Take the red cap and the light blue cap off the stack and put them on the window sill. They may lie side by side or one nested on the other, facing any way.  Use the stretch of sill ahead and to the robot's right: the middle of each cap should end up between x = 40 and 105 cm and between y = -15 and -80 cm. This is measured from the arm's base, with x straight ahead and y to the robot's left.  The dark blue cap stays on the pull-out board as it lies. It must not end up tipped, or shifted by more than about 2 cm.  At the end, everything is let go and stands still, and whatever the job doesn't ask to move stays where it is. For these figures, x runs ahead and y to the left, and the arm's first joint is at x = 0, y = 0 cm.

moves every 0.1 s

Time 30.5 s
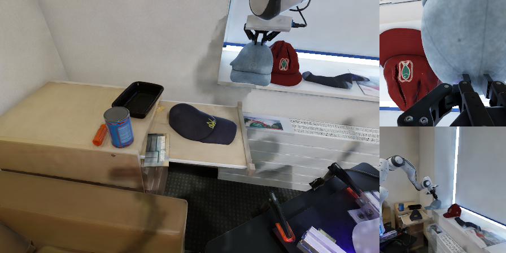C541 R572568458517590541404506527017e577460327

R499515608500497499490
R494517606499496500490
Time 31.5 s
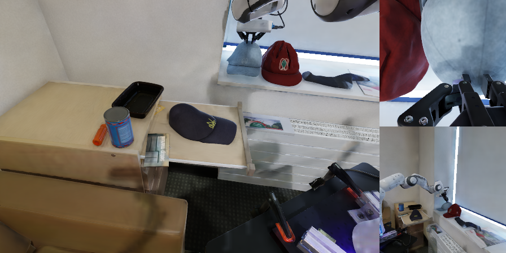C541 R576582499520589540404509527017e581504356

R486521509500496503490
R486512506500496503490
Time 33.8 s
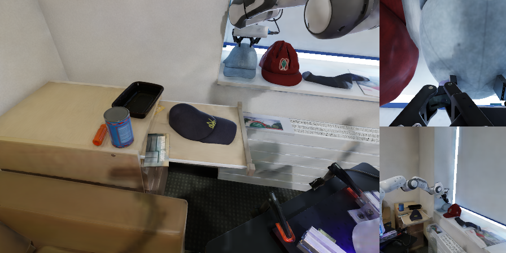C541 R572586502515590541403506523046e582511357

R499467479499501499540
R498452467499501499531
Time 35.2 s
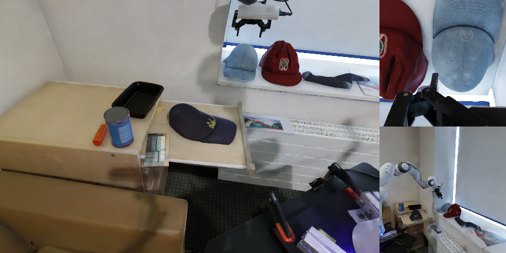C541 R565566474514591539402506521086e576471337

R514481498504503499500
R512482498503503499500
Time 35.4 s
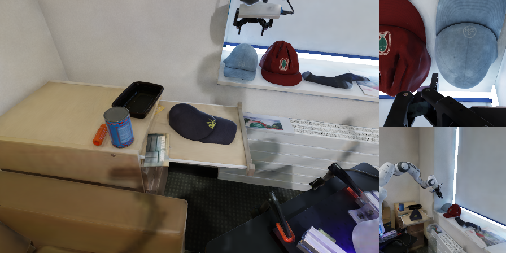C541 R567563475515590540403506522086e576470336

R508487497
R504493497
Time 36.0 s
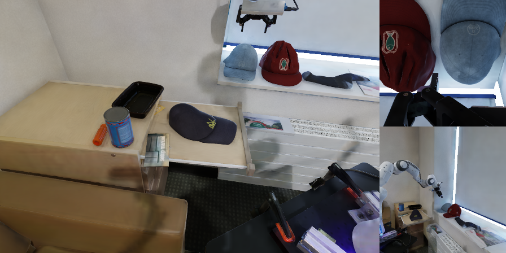C541 R569561473516590540403506524086e576467334

R500501504
R500501504
R500501504
R500501504
R500501504
R500501504
R500501504
R500501504
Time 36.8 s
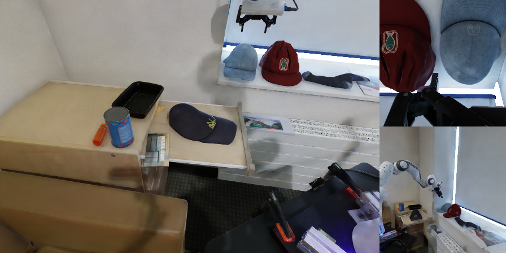C541 R569561473516590541403506524086e576467335

R500500503
R500500503
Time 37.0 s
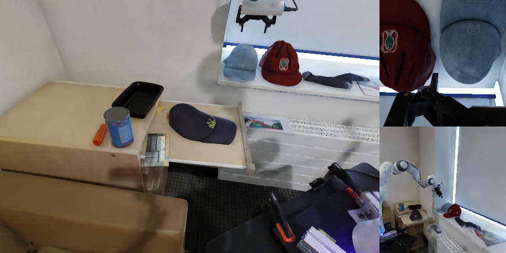C541 R569561474516590541403507524086e576468335

hold
hold
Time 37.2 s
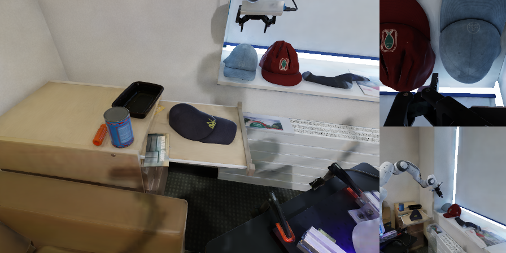C541 R569561474516590541403507524086e576468335

hold
hold
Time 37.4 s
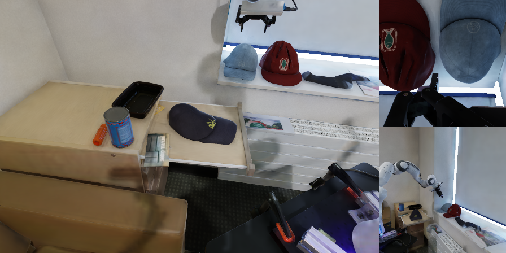C541 R569561474516590541403507524086e576468335

hold
hold
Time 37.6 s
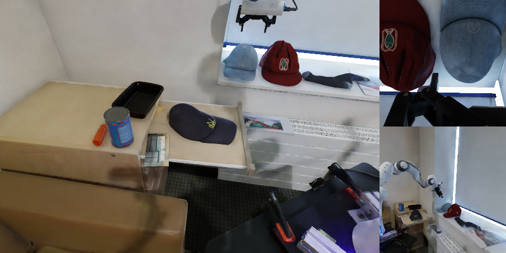C541 R569561474516590541403507524086e576468335

done
